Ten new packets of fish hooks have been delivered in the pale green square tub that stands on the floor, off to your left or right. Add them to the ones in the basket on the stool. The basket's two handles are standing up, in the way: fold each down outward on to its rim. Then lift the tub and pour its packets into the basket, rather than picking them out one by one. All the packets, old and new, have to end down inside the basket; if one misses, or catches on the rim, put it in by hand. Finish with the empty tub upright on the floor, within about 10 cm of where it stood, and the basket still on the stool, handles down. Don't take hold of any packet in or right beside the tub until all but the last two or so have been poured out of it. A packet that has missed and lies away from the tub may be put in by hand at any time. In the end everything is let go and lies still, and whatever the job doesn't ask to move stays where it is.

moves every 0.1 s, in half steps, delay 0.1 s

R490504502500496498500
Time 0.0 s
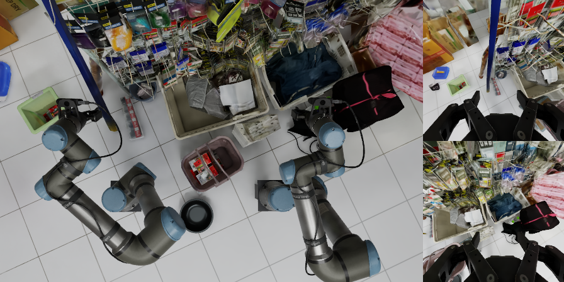C585 R600829314502588547600498499088 L377825311499587550600501499088

R465516508495484497500
R425536514493466493500
R385556516488446490500
R348572510485430484500
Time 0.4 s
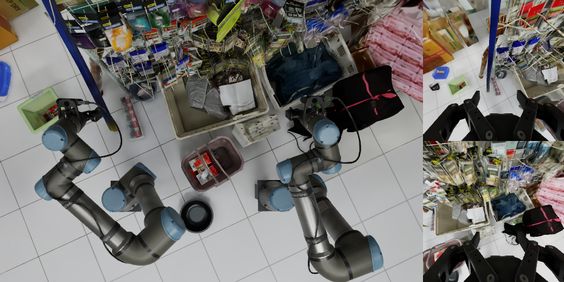C585 R591833316498589545599496512088 L377825311499587550600501499088

R321584496483418480500
R302594475482408479500
R291602448482400479500
R289606422484394476500
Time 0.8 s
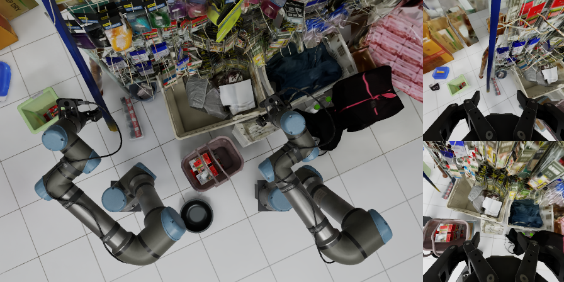C585 R559848314489594531578489562088 L377825311499587550600501499088

R301608396484392476500
R318608373486392476500
R341604357486394478500
R368596349489400480500
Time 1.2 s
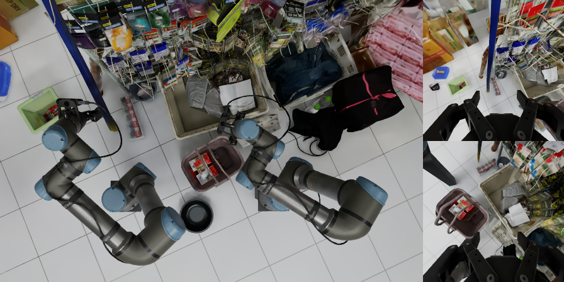C585 R523868294488598513519489598088 L377825311499587550600501499088

R397586352489408482500
R424574364491420483500
R447562385494434485500
R465546410496450488500
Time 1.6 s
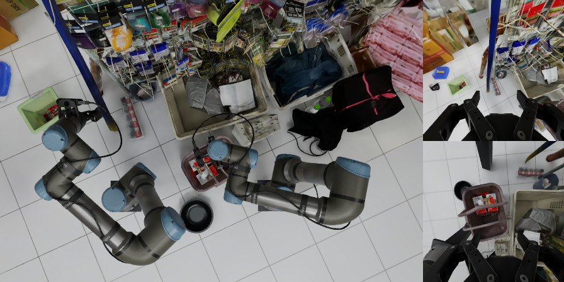C585 R505883268496600502463497593088 L377825311499587550600501499088

R481528444497470492500
R492512477500486498500
R497504494
hold
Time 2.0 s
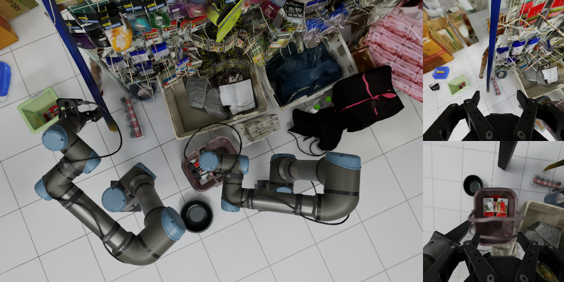C585 R501888259500600500446500584088 L377825311499587550600501499088

hold
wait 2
R500512502
R503524504500502500500
R503522504
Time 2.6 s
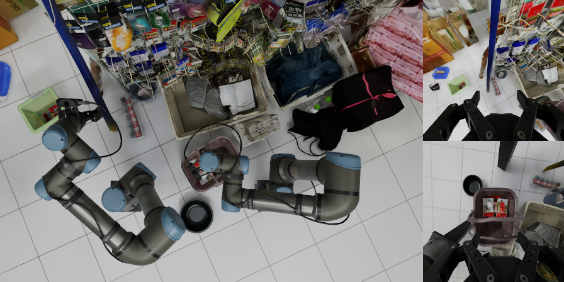C585 R501890259499600500446499584088 L377825311499587550600501499088

R503522504
R503524504
R502522502
R502520502498502498500
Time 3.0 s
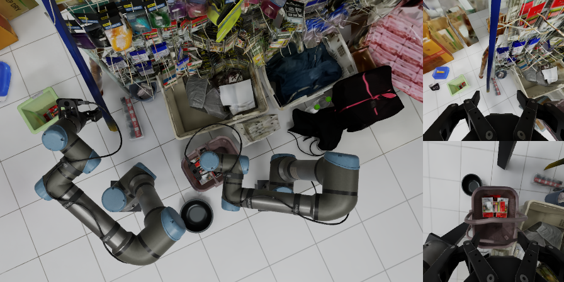C585 R502893259500600500447499585088 L377825311499587550600501499088

R503524504
R503522504
R503522504
R503524504
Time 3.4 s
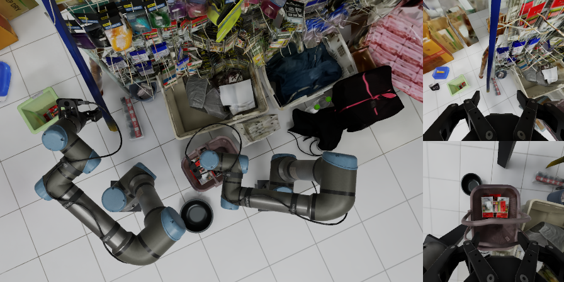C585 R502897260500600499447500585088 L377825311499587550600501499088

R502522502
R500522502
R498524500
R491528495
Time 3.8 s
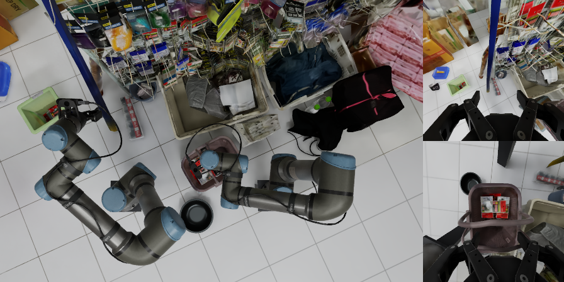C585 R502901260500600499447500585088 L377825311499587550600501499088

R482520491
R475512486
R473506484
R480500489
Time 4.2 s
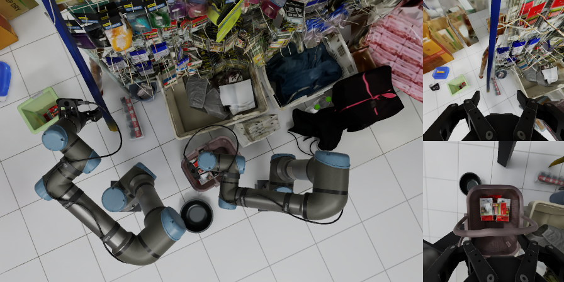C585 R499905258500600500447501585088 L377825311499587550600501499088

R480500489
R478500487
R480500489
R480500489
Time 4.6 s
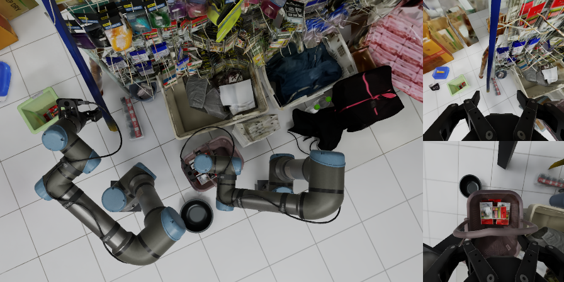C585 R495905256500600500447501585088 L377825311499587550600501499088

R478502487
R491502495
R511500508
R518498511
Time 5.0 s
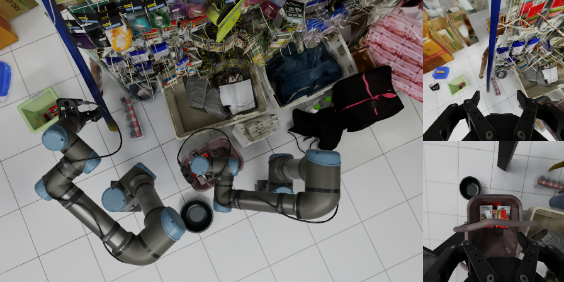C585 R493905255500600500447501585088 L377825311499587550600501499088

R518498511
R522500513
R520500511
R520500511
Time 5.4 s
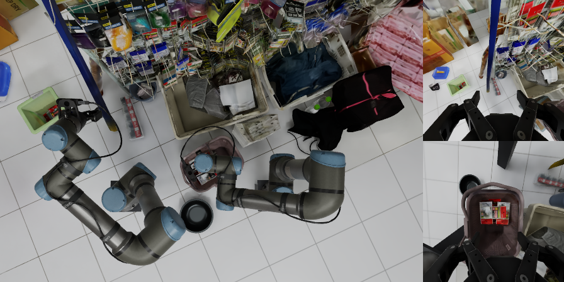C585 R497905257500600499447501585088 L377825311499587550600501499088

R522500513
R518500511
R518500511
R522500513
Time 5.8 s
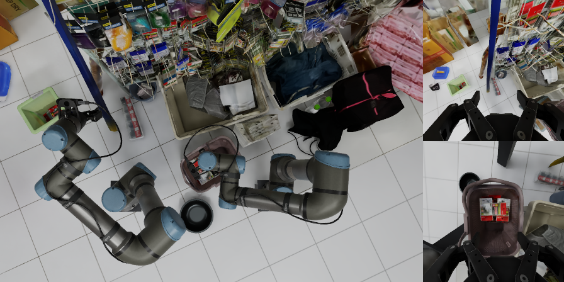C585 R500905259500600499447501585088 L377825311499587550600501499088

R520498511
R520498511
R520500513
R518500511
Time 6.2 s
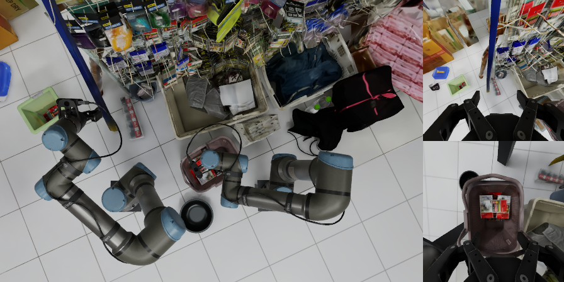C585 R503905261500600499447501585088 L377825311499587550600501499088

R518500511
R522500513
R520500511
R520500511
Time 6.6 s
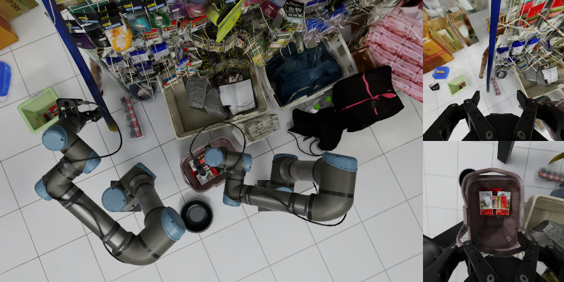C585 R507905263500600499447501585088 L377825311499587550600501499088

R522498513
R520500513
R526488512498502502500
R537476514497504507500
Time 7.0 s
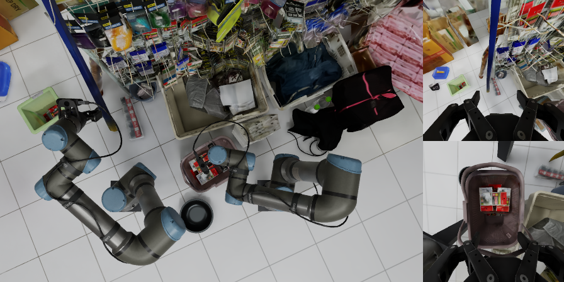C585 R510905265500600499448501585088 L377825311499587550600501499088

R565454524494504513500
R578444532492504515500
R593434538491504518500
R597432539489506518500
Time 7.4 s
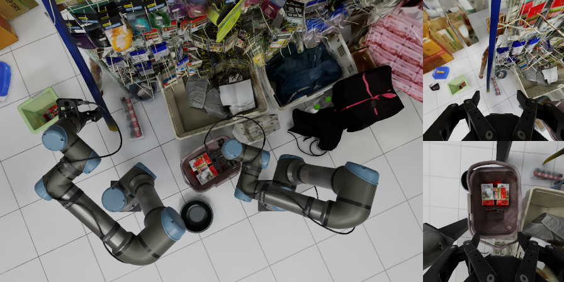C585 R522897270492600496450500586088 L377825311499587550600501499088

R600428541489506520500
R600426541489506520500
R600428541491504520500
R600426541491506520500
